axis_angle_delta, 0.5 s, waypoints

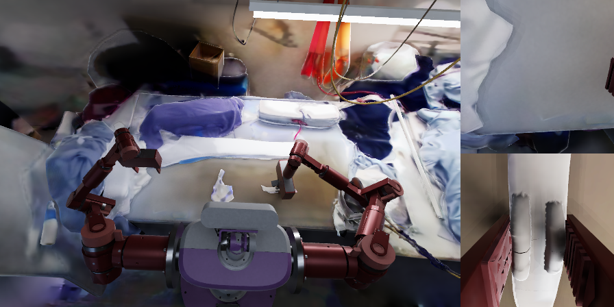R 371 -229 17, 0 0 -100, 99 12 0, 27. L 381 392 143, 2 -4 -100, 0 -100 4, 92. Camera -99 28 1179, 49 0 -87, 4 -100 3

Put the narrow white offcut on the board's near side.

right position: 0.0 0.0 0.0; rotation: 0.72 0.26 -0.64 0.1; gripper: 4.5
